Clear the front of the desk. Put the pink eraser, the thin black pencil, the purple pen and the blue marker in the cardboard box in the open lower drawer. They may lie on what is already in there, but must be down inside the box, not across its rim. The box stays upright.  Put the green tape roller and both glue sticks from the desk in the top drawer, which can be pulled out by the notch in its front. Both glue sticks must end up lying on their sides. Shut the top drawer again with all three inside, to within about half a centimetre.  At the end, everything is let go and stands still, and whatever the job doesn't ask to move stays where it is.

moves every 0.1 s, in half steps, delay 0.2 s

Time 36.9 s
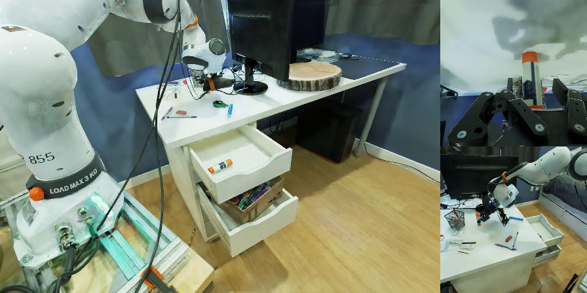C534 R474598541477565572405499470062e448495408

R499504502493500498460
R499504502493500498460
R497504503496500499461
R497502503498500501470
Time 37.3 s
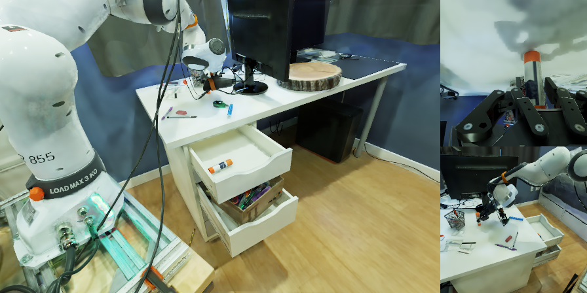C534 R475598542478566572404500470035e448495408

R498502501498500501474
R502502499500500500474
R503490497500500500474
R501478498
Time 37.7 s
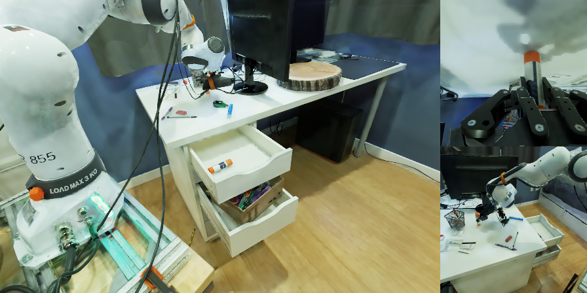C534 R474598542478567571404500470027e446496408

R501460498
R499444498
R496440495
R493442492
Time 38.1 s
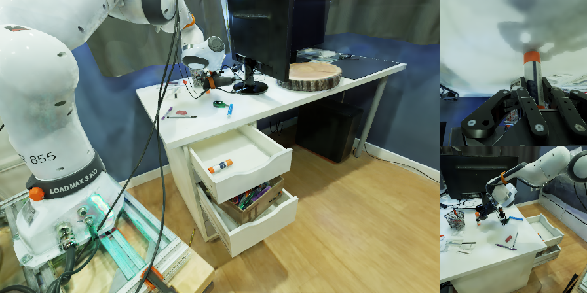C534 R475597543479567571404500471027e446495408

R492458486
R488472483
R487484479
R487488477495496504490
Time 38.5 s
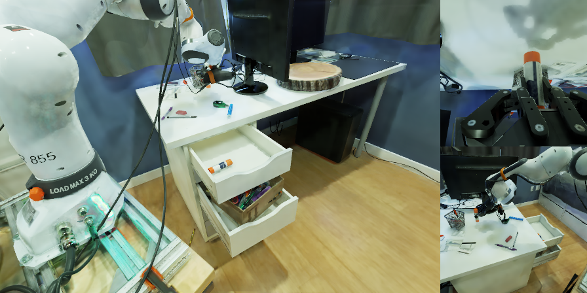C534 R476591545480566572404501472027e446493408

R487488477497496503490
R487488477
R487488479
R488494481
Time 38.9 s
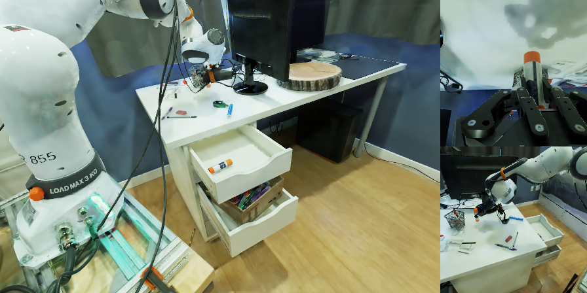C534 R476590544480566572404501472027e446492408

R491500484
R497506489
R498508494
R500506500
